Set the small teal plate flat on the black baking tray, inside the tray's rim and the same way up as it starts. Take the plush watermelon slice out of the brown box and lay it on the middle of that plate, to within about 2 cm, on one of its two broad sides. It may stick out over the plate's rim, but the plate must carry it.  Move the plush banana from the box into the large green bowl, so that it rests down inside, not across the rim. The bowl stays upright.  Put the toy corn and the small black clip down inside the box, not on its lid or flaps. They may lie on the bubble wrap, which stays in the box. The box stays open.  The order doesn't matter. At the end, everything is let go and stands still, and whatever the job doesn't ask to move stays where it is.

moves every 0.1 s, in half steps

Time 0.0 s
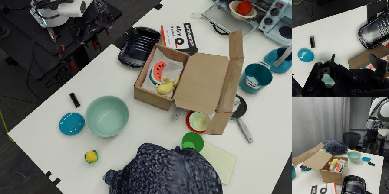C564 R458643372509600495581496558088e383530458

R483512477503502495494
R468522457507504489494
R467524452507504487495
R459530440508504484492
R459532434509502482492
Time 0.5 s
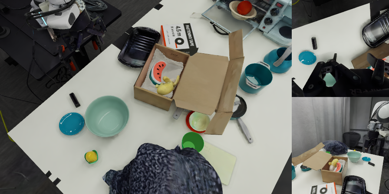C564 R452647366514599499583489555077e384530455

R457534427509502480493
R455534418509504480492
R456534413509504480492
R459536411509504482492
R459538411511504482491
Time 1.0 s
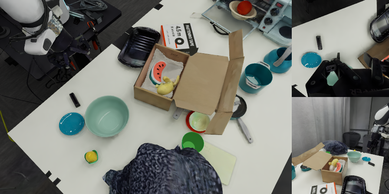C564 R442654353527596505582475551065e387532446

R458540413513502481492
R460538415513502481493
R460540415513502481492
R460540415513502481492
R460540415513502481494
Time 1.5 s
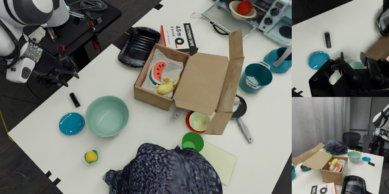C564 R433662341538592511581462545049e393537432

R460542414514502479492
R460544414514502479492
R460546414514500479492
R461548412514500479490
R461548412514500479492
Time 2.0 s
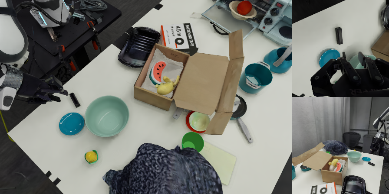C564 R423670328548586518577449539036e395546416

R461550412514502479494
R462552412514502479492
R466552415514502479492
R469548420511500480493
R478536432508500484500
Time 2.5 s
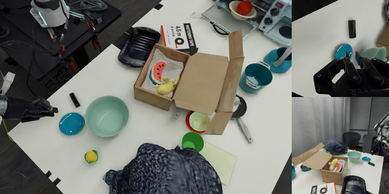C564 R414679317557579523572439532025e392560400

R484530440508500485493
R490522448506500485493
R493516453505500487493
R494512457505500487500
R495510464505500489500
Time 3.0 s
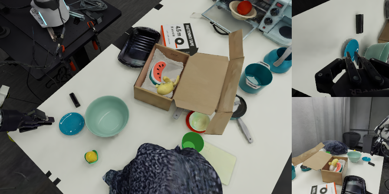C564 R411684310561575526569434529018e389570393

R496508466504500491500
R495506470504502491500
R497504470504502491500
R497504472504502491500
R498500475504502493500
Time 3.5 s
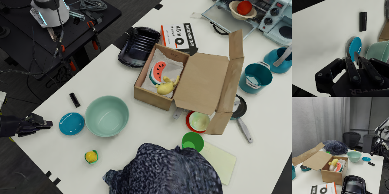C564 R409687307563573528567431529018e387575390

R501498480504502493500
R504494483501502494500
R506492485501504494500
R507490487501504494500
R505490489501504494500
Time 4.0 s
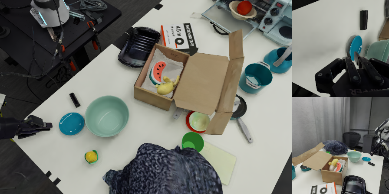C564 R409687306564572527566430528018e386577389

R504492491
R501496494
hold
hold
hold
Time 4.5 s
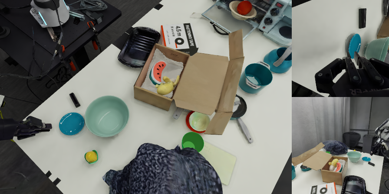C564 R409686305566570527565429527018e385578388

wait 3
R513522505
R529544509
R534552513
R534554513
R528542511
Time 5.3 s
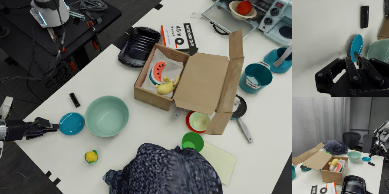C564 R415692307567569529564427526018e386581387

R524530510
R520518509497500505500
R518514511497500505500
R517516513497500505500
R517520513
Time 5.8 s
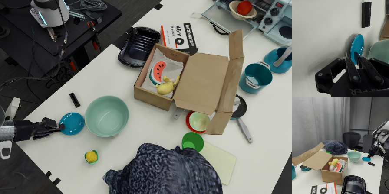C564 R419694307566569529564428527018e388582387

R511520513
R505520512497502505500
R501520513497502505500
R501520513497502505500
R501520513497502505483
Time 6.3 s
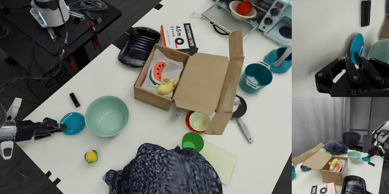C564 R420695307567569529563427527016e388582387

R501520513497502505483
R500520515497502505485
R498516514497500503490
R497516512497498503490
R497516512497498503490
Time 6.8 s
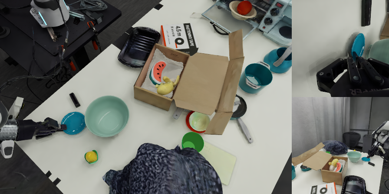C564 R420695308567569528564428526010e389580388

R495516511
R495516511
R495516511
R495516511
R495488511
R493460511
R492432508
R487410509
R487426511500498506493
R483450518502496507500
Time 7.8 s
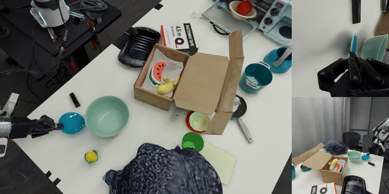C564 R421686306567570525564428527004e389575390

R484472523505496505500
R486486523505496505500
R486488521505496505496
R487486519503496505496
R490484516
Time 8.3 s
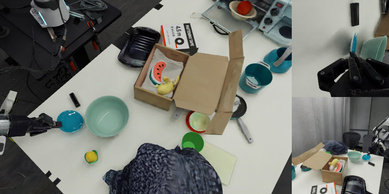C564 R420685308566571526565429527004e389573391

R493484511
R496490507
R499496504
hold
R500504500
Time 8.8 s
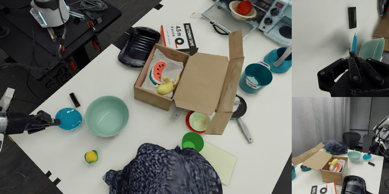C564 R419682309565571527566429527004e389571392

R500504498
R501504496
R501502496
R501502496
R501502496
R501502496
R501502496
R509494523500496500496
R518486550498492501497
R521482557498492501496
R524474574498490501496
R524468583495490503496
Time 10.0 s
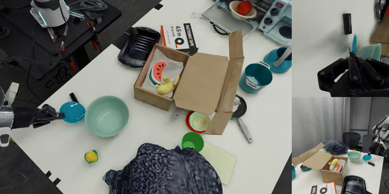C564 R423681316564571531565429528004e391567395

R524466593493490502496
R517472572493492502496
R518474577493492502496
R521474582493490502496
R524476591493490502496
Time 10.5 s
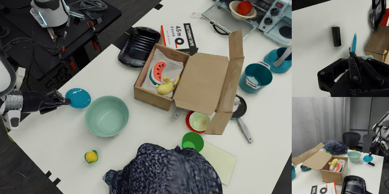C564 R428677330561571535564430533004e393557403

R520480569493492502496
R523480572494492500496
R526480575492490500496
R532478585492490500496
R524482566493492502496
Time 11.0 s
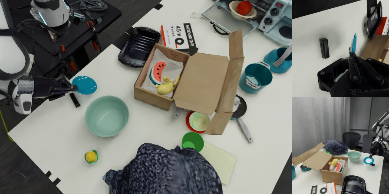C564 R434674343559572537562431537004e395550411

R530482568493492502496
R534482570493490502496
R539484580493490502496
R528488561493492502496
R532488562494492500496
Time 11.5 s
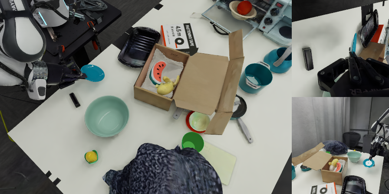C564 R441672355556573540560431541004e396544418

R537488565494492500496
R543488573494490500496
R533490556493494502497
R540492555493494502497
R543492558494494500497
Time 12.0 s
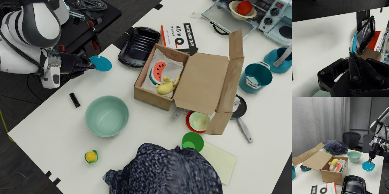C564 R449671367552573543557432546004e397541424

R553494567496492501497
R541494550
R547494549496498501497
R554496549496498501497
R562498557496496499497
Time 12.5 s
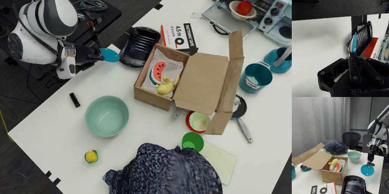C564 R457671378548574547555433550004e398539429

R551496542
R555498543496500499497
R559500546497500497497
R569500553499498498497
R554498540
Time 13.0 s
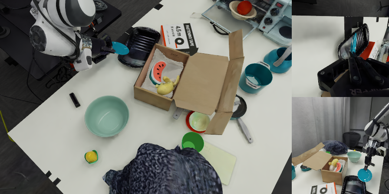C564 R468672388545574550551433554004e401539431

R556500541498500500497
R560502542497500497497
R570504551499498498497
R554502539
R558504540498498500497
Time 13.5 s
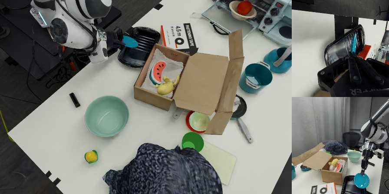C564 R478673397542574552548433556004e404539433

R561508542499498498497
R570510549499498498497
R573534547
R566552541
R551554527
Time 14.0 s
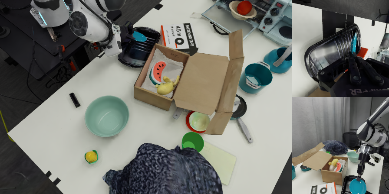C564 R488676408540575553546433559004e408540434

R533562508
R522560493
R518554484499504496497
R521548483499504496497
R522540485500504494497
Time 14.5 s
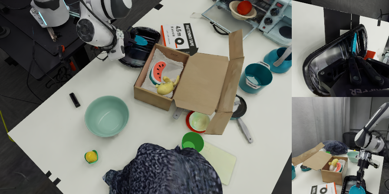C564 R488685410539575553548434558004e413543430

R524534486500504494497
R522526487498502493497
R520524486
R518522488
R516522487499504498514
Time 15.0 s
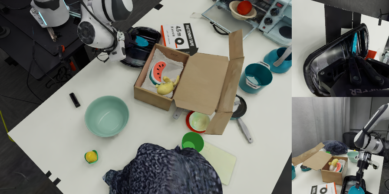C564 R489686409540574553547433558004e414545429

R516522487499504498514
R516522487499504498513
R515516491
R512506493
R508496494
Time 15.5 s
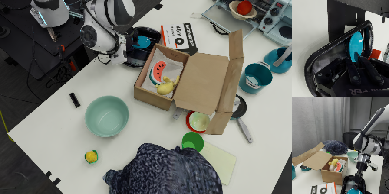C564 R491690408541575553547433558018e416547427

R503490495
R499490498
R498492501
R495492503
R497492505
R495498503
R493504502
R492510500
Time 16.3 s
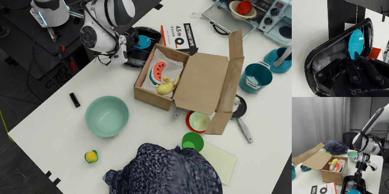C564 R492690407542574552547433558018e416547427

R492516500
R492518500
R491518502
R493516502
R495514503
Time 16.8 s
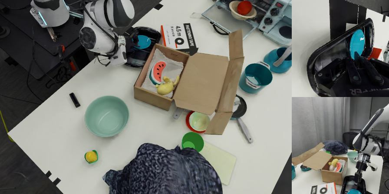C564 R491691407542574552547433557018e416547426

R495512503
R495512503
R496510501
R496508501
R498504500
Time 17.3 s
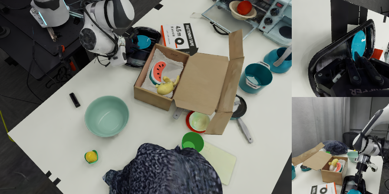C564 R491692407542574553547433557018e417548426

hold
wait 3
R494468484
R488436468
R492416457500504508500
R499404456502510517500
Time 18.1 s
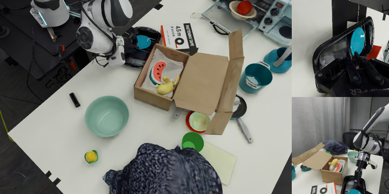C564 R490687403543575550549434557018e415546427

R507406463504516532507
R513416472506522541507
R518426478505526547509
R520432478504530550500
R519438476501532552507
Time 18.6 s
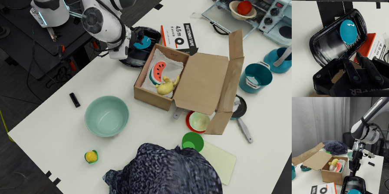C564 R494674396532583545571447547029e412542433

R518438471501532552500
R519442468500534549509
R520444464497534551505
R521450458495536550508
R524456454495536550500
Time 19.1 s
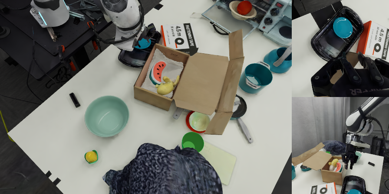C564 R500663390518591538590469530040e414542435

R528472447494538550507
R531486442491538551500
R535500437489538551508
R540510434487540550500
R540516432485540550507
